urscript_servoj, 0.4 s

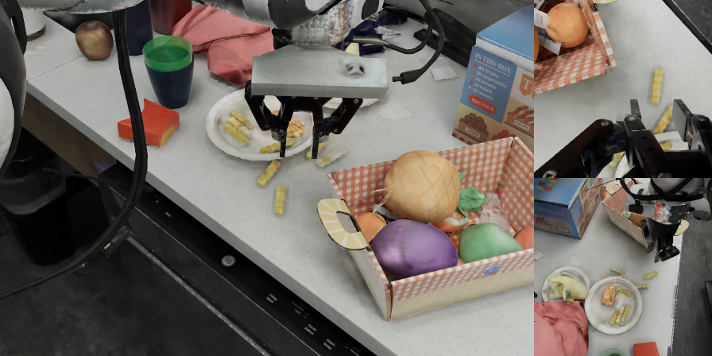R joints -6 32 7 -87 -2 119 -31, 699 9 108, 0 4 -100, -55 84 4, 34. Camera 154 -315 632, 61 42 -67, 56 -83 0
servoj([-0.1000, 0.5534, 0.1251, -1.5190, -0.0351, 2.0687, -0.5457])
rq_move(156)

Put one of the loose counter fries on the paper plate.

servoj([-0.0560, 0.5584, 0.1063, -1.5513, -0.0750, 2.1100, -0.4500])
rq_move(154)
